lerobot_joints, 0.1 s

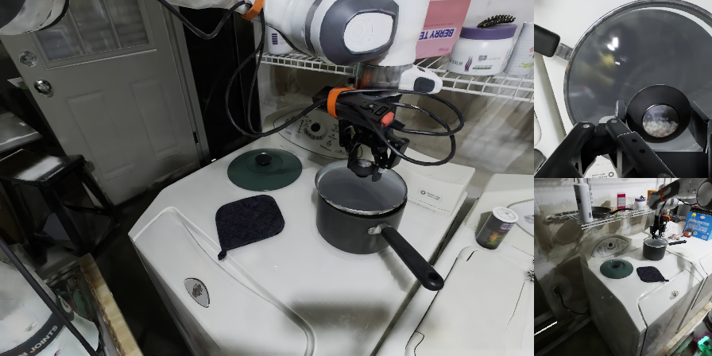R joints -10 22 -15 -93 5 114 -17, 615 -249 169, -1 1 -100, 13 99 1, 55. Camera 162 -469 500, 53 62 -58, 73 -68 -6
{"j1.pos": -9.6, "j2.pos": 22.0, "j3.pos": -14.7, "j4.pos": -93.0, "j5.pos": 5.3, "j6.pos": 114.3, "j7.pos": -16.9, "grip.pos": 66}

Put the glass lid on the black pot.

{"j1.pos": -9.6, "j2.pos": 23.3, "j3.pos": -14.7, "j4.pos": -92.1, "j5.pos": 5.3, "j6.pos": 115.3, "j7.pos": -16.3, "grip.pos": 18}
